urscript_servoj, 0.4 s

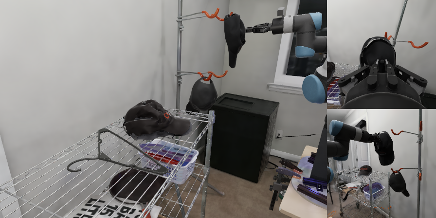R joints -226 -108 146 -205 -35 -23, 478 -14 403, 98 16 -13, 19 -96 20, 19. Camera 38 1210 406, 60 -72 -34, -77 -64 0
servoj([-3.9519, -1.8847, 2.5418, -3.5712, -0.6094, -0.3947])
rq_move(198)

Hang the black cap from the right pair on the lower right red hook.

servoj([-4.1265, -1.2988, 2.3724, -4.0824, -0.4760, -0.2292])
rq_move(255)
